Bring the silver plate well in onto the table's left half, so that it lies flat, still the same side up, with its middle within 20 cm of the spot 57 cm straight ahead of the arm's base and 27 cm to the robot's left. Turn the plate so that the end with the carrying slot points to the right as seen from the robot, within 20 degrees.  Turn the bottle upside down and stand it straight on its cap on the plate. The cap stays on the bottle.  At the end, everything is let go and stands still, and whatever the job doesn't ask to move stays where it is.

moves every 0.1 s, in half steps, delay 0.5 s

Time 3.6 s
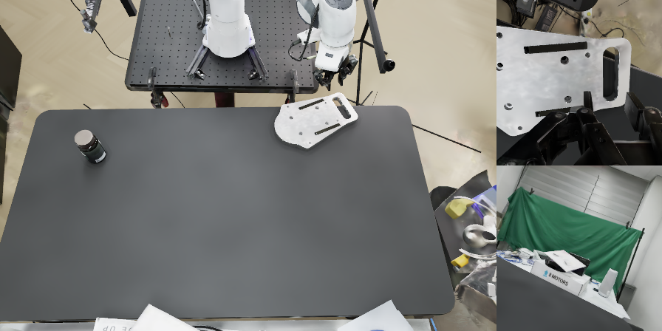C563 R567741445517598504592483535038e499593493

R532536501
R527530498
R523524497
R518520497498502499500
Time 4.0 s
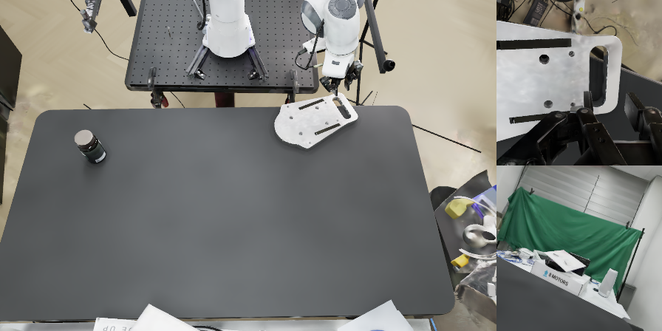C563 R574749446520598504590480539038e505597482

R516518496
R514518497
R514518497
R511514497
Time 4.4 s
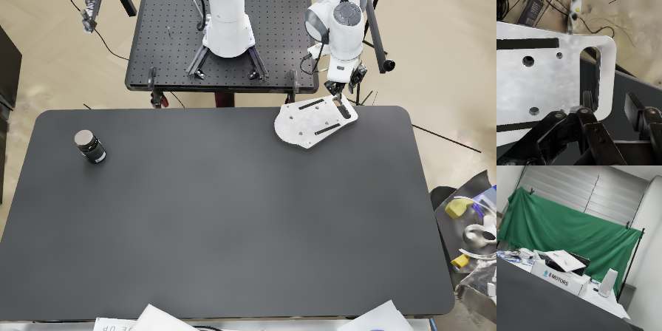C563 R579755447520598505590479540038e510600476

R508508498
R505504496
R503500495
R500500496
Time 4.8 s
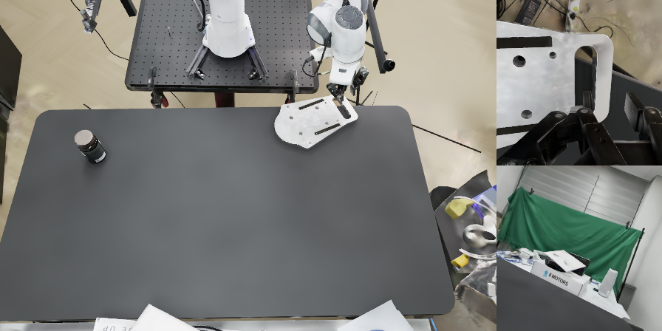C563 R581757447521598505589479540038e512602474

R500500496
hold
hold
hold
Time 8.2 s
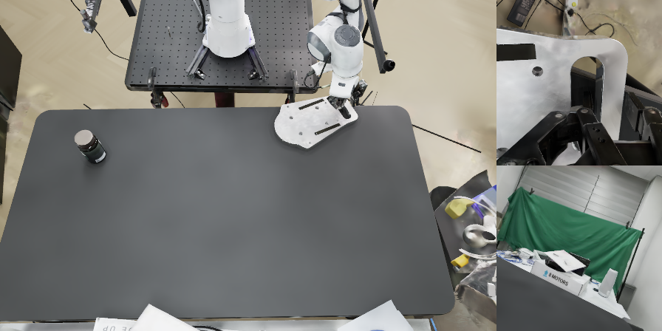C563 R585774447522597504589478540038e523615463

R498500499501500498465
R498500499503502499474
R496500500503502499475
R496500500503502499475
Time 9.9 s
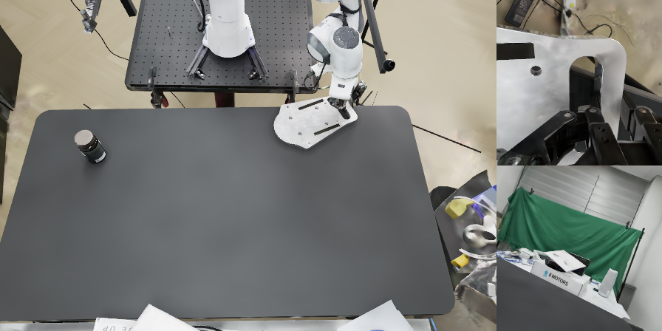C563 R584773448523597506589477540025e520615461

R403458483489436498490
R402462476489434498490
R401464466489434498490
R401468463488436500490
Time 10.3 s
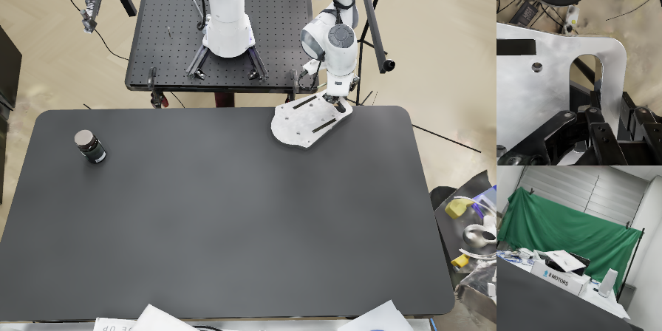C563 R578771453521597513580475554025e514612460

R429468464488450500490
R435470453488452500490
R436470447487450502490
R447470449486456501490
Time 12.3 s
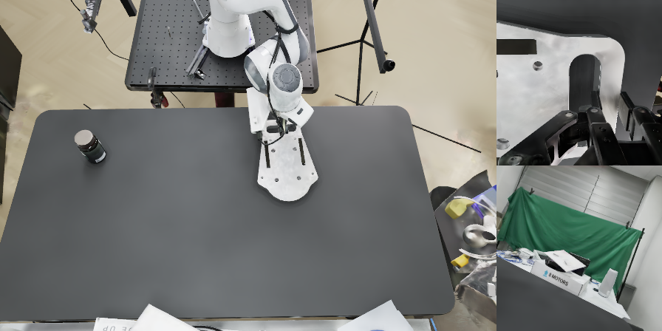C563 R523767424502596526485474595023e476608454

R488488381493452500490
R491486387493456500490
R496486383493454500490
R498486380495452501490
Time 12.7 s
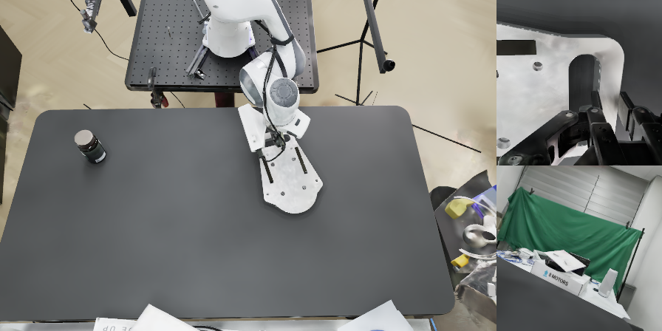C563 R517767412497597526466475591023e474611451

R503484387495456501490
R506484382495454501490
R510484380495452501490
R512484388493456503490
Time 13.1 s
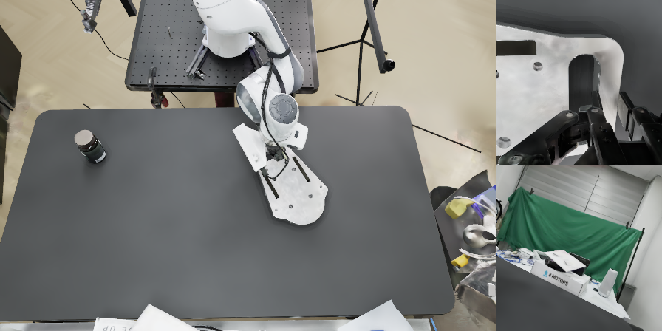C563 R514767401494597525451476584023e472614447

R519484385493454503490
R521482381493450503490
R522480391493454503490
R524480388493454503490
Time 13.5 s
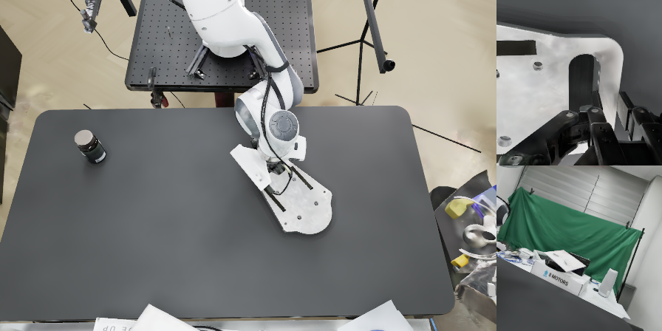C563 R510767387490597523433476571022e470620442

R526480385493450503490
R526480396492456505490
R527482395494454506482
R526494396497452505490
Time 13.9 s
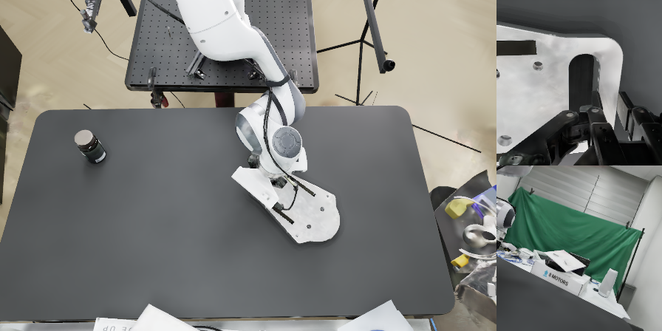C563 R509768375487597520422477558022e470626439

R522506413497458505500
R500500500500500500500
R500500500500500500500
R499496509
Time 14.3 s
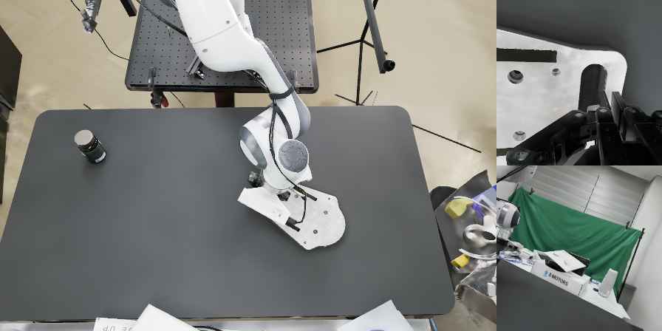C563 R510766361484598515411479542006e472631435

R507490500
R516490500
R518490501
R518490501
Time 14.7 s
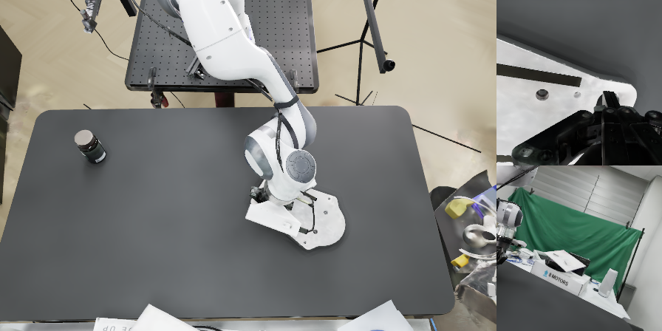C563 R510765353483598513407480530000e473635432

R518490501497496501538
R518490501497496501538
R513490501497496501535
R509492501499498502527
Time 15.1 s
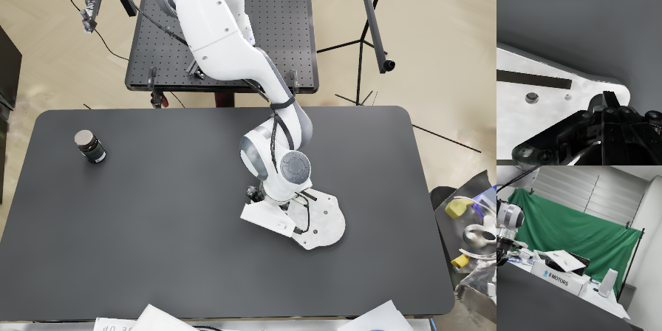C563 R508765353483598514407480531000e472635433

R502494501499500502518
R495498501499500502510
R492502502
R492504502
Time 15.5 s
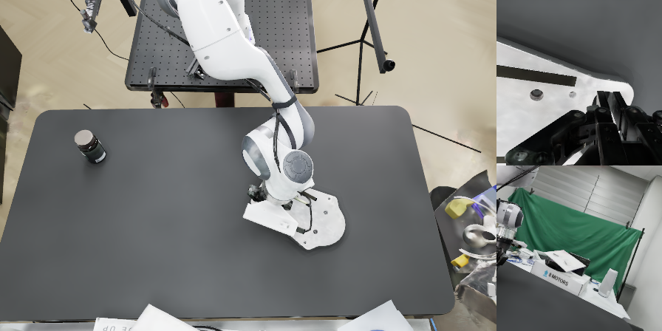C563 R510765353483598513407480530016e473635433

R497504501
hold
hold
hold
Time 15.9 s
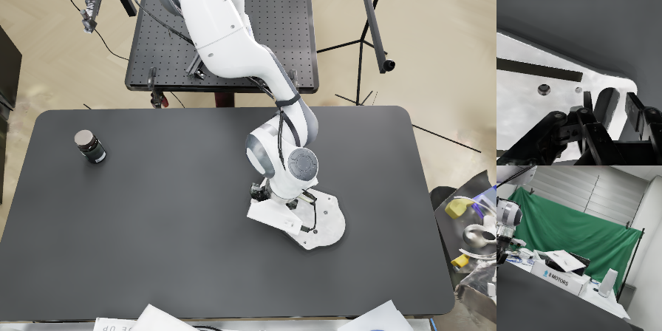C563 R511764353482598512407479529038e474634433

hold
hold
R500496519495508492500
R500492538491516488500
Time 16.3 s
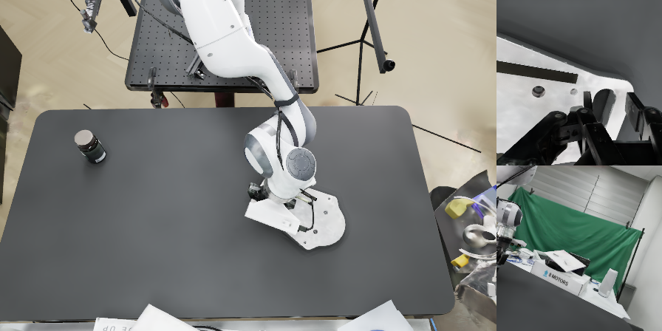C563 R510764354482598512407479530038e474634433

R496490556485526482500
R491486569482532480500
R490484578479534480500
R494484583481532481500
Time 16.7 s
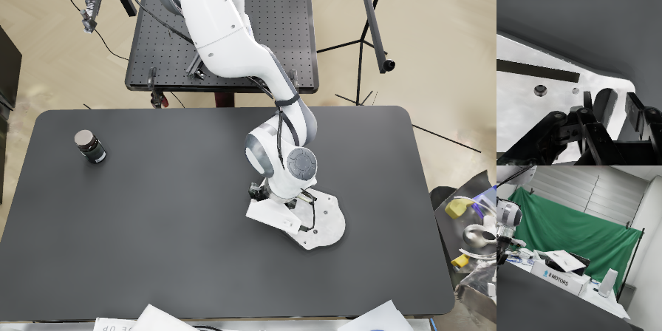C563 R511764354483598512407480530038e474632434

R500502570487524487500
R504516551492514493500
R506522529497508498500
R505528510
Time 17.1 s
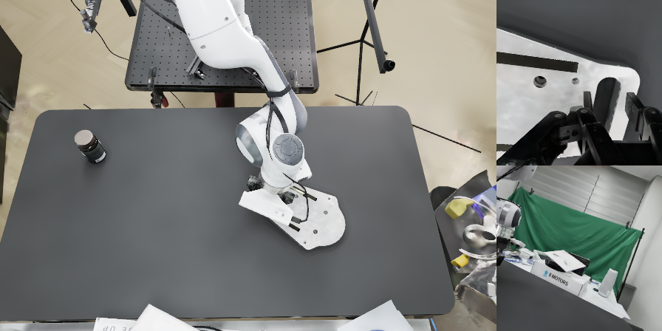C563 R511764358492600506409491540038e471628437

R505528499
R510528492
R513530489
R515528490
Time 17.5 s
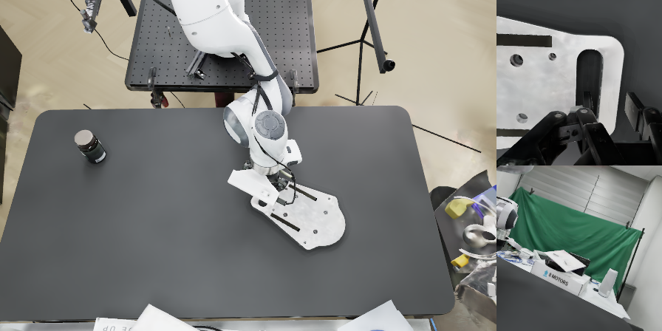C563 R510766368499600500413499550038e467621442

R516528489
R516530486
R516532486
R515530483
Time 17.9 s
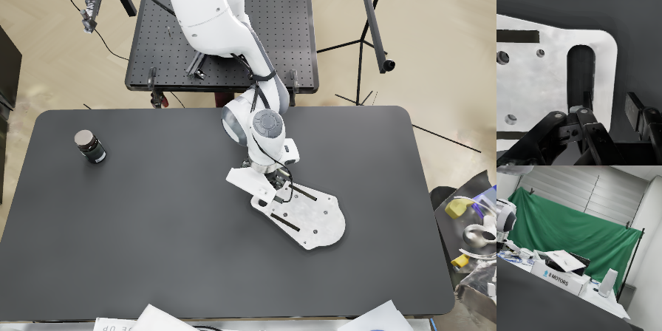C563 R509768370499600500414499551038e467622442

R515526483
R516520482
R516516482
R516514482
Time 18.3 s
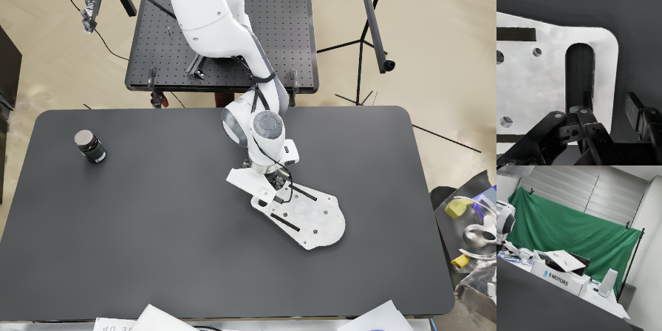C563 R509770370499600500414499551038e468623441

R516514482
R515514483
R512512488
R509506494
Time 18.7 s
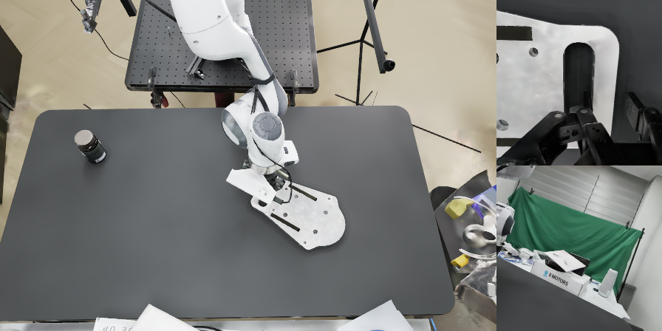C563 R509772371499600500414499551038e468624440

R504502498
R502496501
R502494501
R502494501
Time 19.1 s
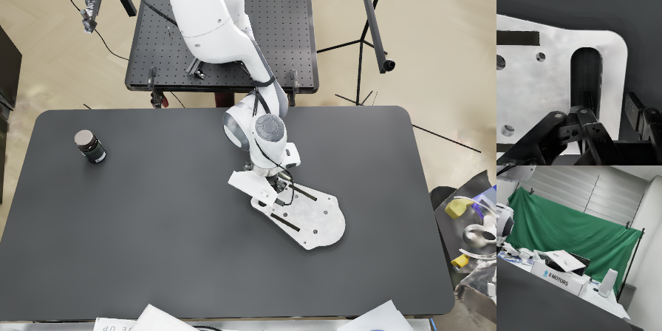C563 R510773369499600499414499551038e468625439

R502494501
R502494501
R502494501
R502494501
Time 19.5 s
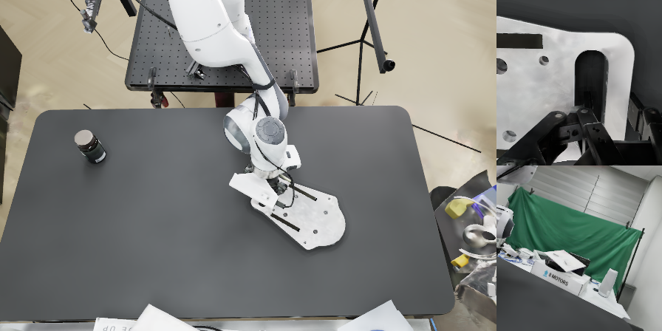C563 R510774368499600499414500551038e468627438

R502496501
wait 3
R500498500500498500462
R500498500500498500462
R499498502500500500465
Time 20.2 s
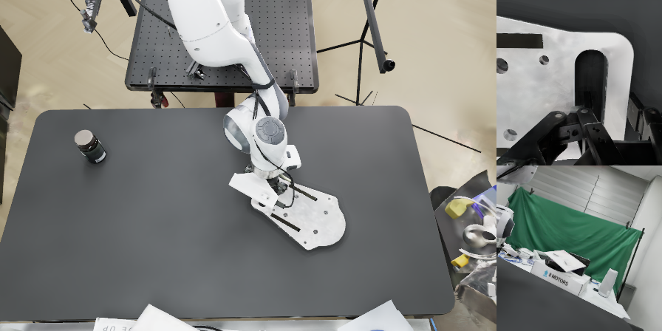C563 R511774368499600499414500552038e467627438

R499500502498500499474
R499500502498500499477
R499500502498500499477
R499500502498500499477
hold
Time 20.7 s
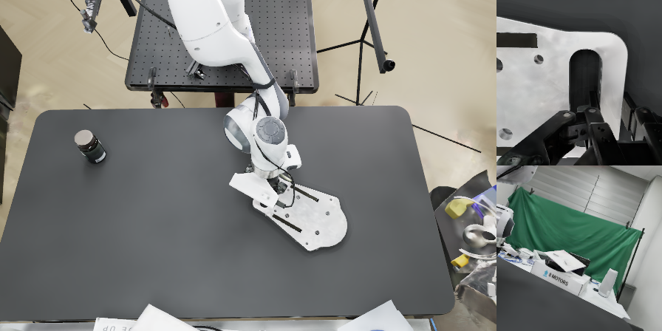C563 R511774368499600499414500551023e467627438

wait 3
R499476502503500507490
R497452501507500511490
R491442488508492517490
R487432471511484521490
R481440442508470517490
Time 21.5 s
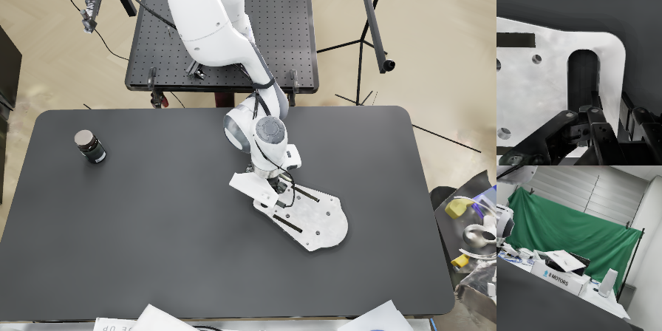C563 R511774368500600499414500551023e467627438

R479452419506460513490
R484466427505464508490
R493478419507462504490
R501486409508458502490
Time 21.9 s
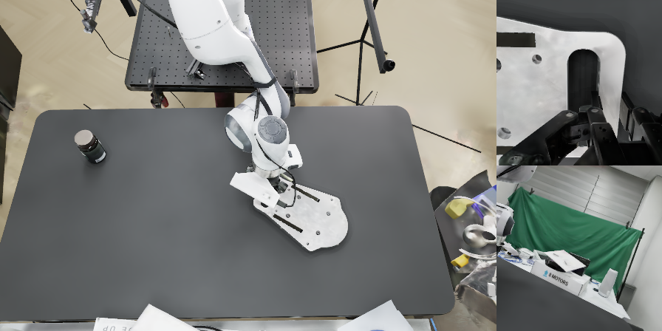C563 R511772368497600500414498551023e467626439

R505490414506462501490
R514492408506458501490
R519494406506458501490
R521494412508460502490
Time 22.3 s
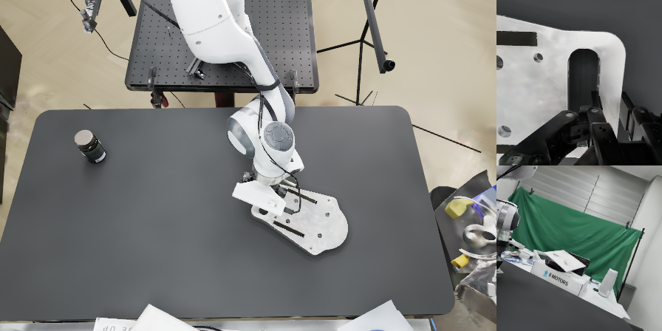C563 R507767359491600499407492537023e468626438

R521502419507464500490
R520510433507470497490
R516514442507474497490
R512514453508480495490
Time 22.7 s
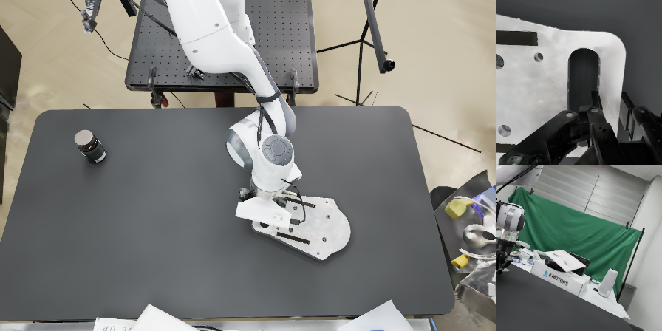C563 R507766347491600498402492517023e469633435

R509508466507484497490
R506510478507490497490
R506510487507494497490
R504512493508496495490e485536491
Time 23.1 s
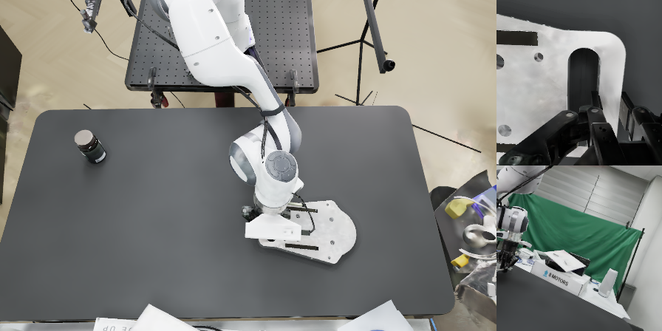C563 R509767337493600496400493501023e470639431

R505514496508496495490e480538490
R504516498509498494490
R498514499509498494490
R497506498509498496490
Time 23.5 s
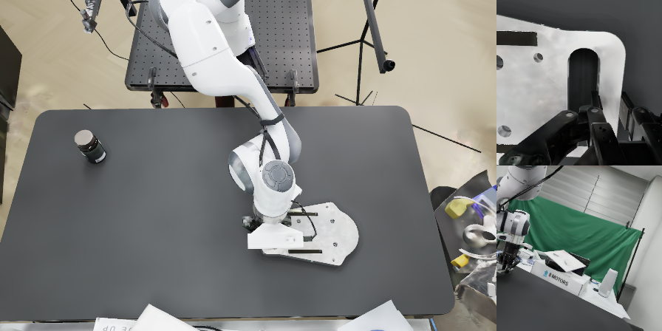C563 R510769333496600496400495496023e469644429

R497500498508498498490
R497494498507498500490
R497492498506498501490
R497492501506498501490
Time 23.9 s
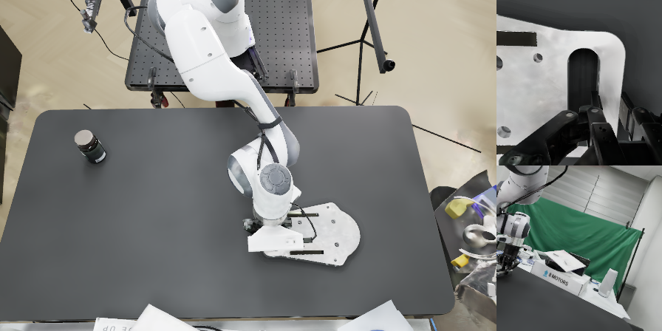C563 R511772333499600496400499495023e467647428

R497492501
R497494501
R497496501
R496498502
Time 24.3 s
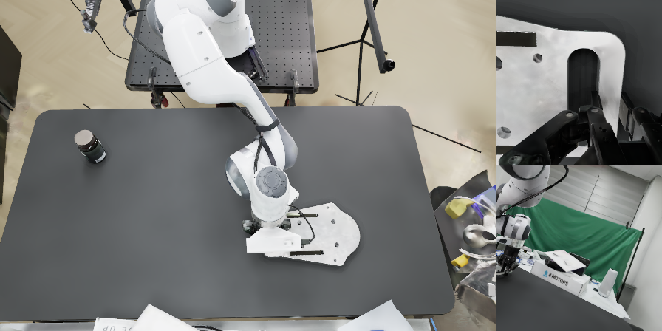C563 R511773332500600497400500495023e466649428

R496500502
R496500502
R496500502
R496500502
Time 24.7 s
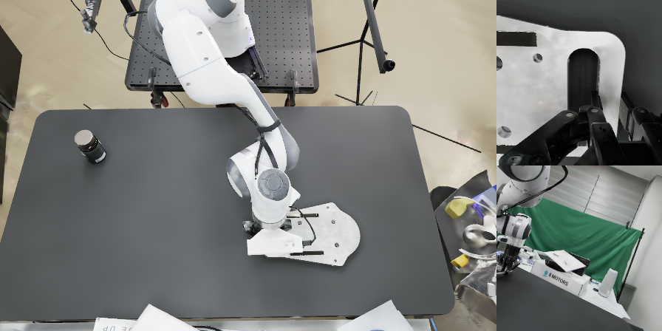C563 R511772332499600498400499494023e467650428

R496508502
R496518502
R496518502500500500515
R496518502500500500515
R496514502500500500515
R498516503502502501509
R497520510
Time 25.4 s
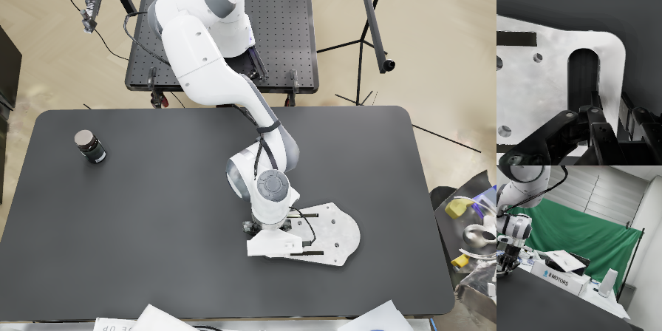C563 R511772332500600499400500494023e466650428

R497522512
R498522511
R499518509
R501512505
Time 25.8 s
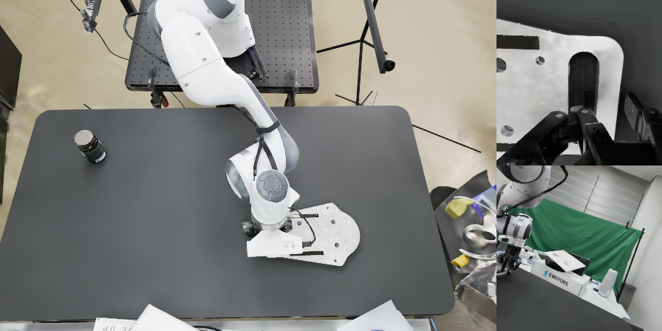C563 R511772331500600498400500493038e466651428

R502506501
R504500498
R505482496
R503466495
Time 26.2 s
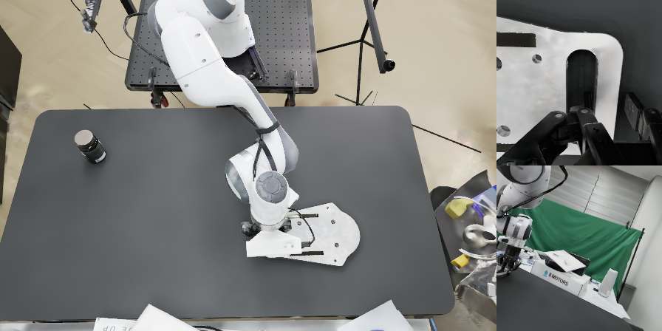C563 R510773332500600499400500494038e466651428

R489438503496504500500
R475412510496504500500e463434529
R452406529493510500500e443414543
R431412547491516499500
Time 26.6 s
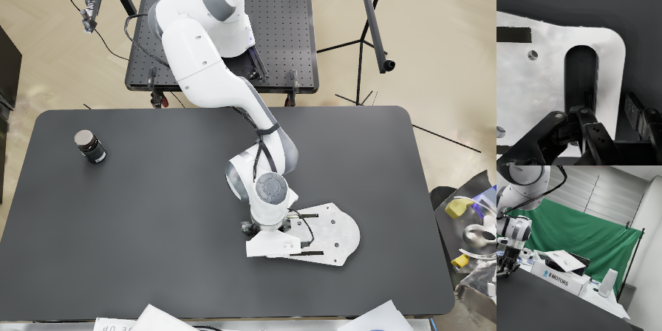C563 R510775333500600500400500494038e466652427

R416424561489518503500
R410440567482526503500
R412448571478530505500
R433458564481526505500
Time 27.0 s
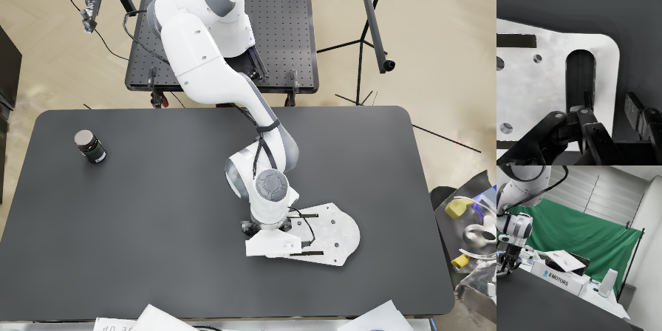C563 R510769332500600498400500495038e465648429

R433462564477530507540
R429462560473536509540
R421462560471540513540
R417462564471544513539
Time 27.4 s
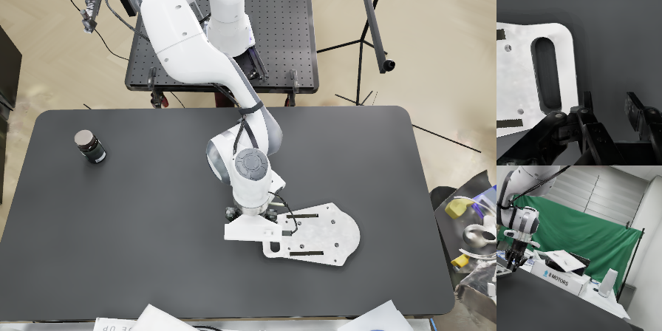C563 R499760336500600493400501507038e457637435

R417460564470544515531
R418460562470544515522
R424460559471544517514
R428460557472544518505
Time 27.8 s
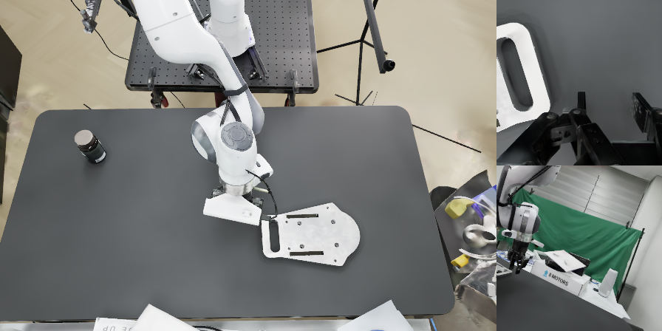C563 R489758342497598483403501524053e454627442

R431462556471544520500
R432462554471544520500
R430466553473544521500
R426468553477544523500
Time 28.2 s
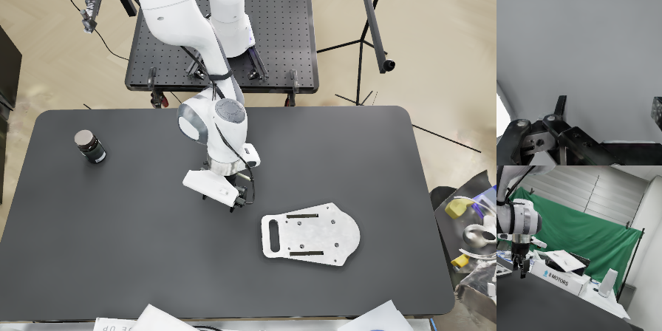C563 R475756350485595472411500546086e457618448

R423470549477544526500
R423470549478544529500
R424472548480542530500
R425472546480542530500
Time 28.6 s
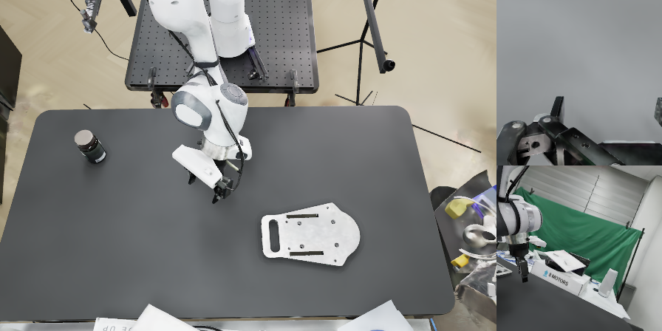C563 R462753358467588466427499568088e463612453

R425474546481542531500
R425476543483540532500
R426478544485540533500
R427482542487542532500e522510483
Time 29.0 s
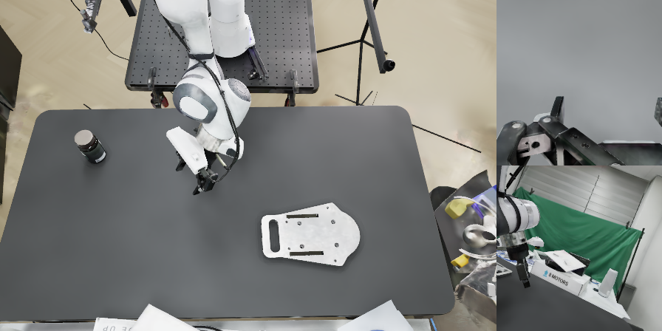C563 R451752365451581468444498583088e466609455

R429488543490542531500e518518474
R430496542493542531500
R430502535493542531500
R427506531496544530500
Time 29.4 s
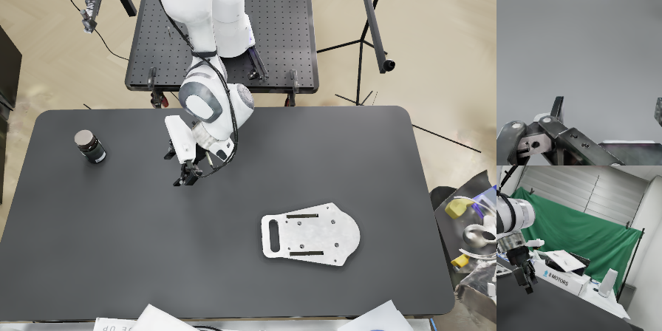C563 R438750372433571476465498594088e468609454

R424512529497544531500
R422514528500542531500
R444516515500530523500
R444520515500524519500
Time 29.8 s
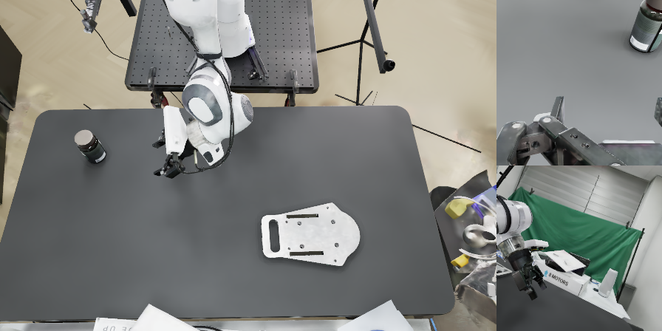C563 R426747381419558491487498599088e470610452

R439520519501522517500
R433518522501522517500
R447516514501516514500
R454522510501512510500
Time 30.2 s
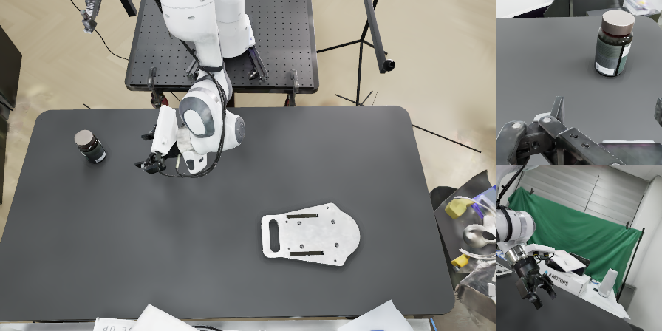C563 R414747389412546510510498599088e469616447

R463526508500506507500
R465526507500504504500
R468524506
R471522501
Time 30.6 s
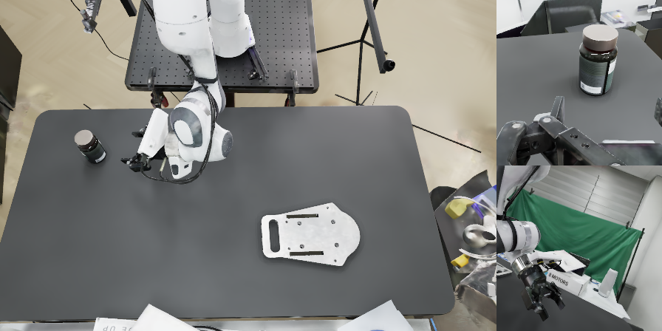C563 R403749394410537522523498597088e467621442

R475520494499500502500
R477518491
R478520489
R480520490
